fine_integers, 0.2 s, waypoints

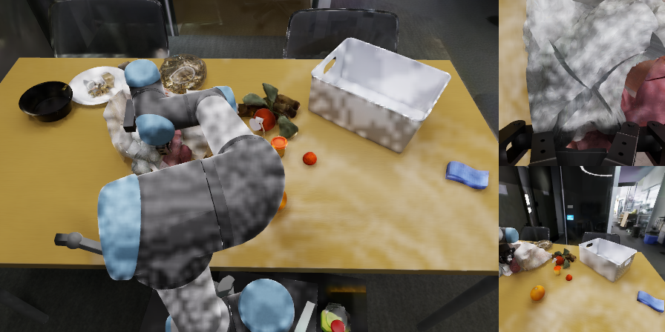R 417 352 96, 13 3 -99, 96 23 14, 31. Camera -214 -2 852, 61 10 -78, 16 -99 -1
41670,35202,9594,18921,23951,1612,3127

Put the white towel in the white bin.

40919,35341,11792,18916,23975,1574,0
